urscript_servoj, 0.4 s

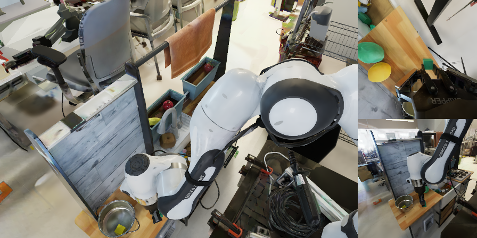R joints 3 56 19 -103 -36 149 -12, 541 235 46, -6 -4 -100, -85 53 3, 29. Camera 272 441 933, 41 -53 -74, -79 -61 0
servoj([0.0498, 0.9780, 0.3306, -1.7980, -0.6222, 2.5997, -0.2085])
rq_move(169)

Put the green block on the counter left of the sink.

servoj([0.0883, 1.0325, 0.3054, -1.7303, -0.6413, 2.6156, -0.1895])
rq_move(255)
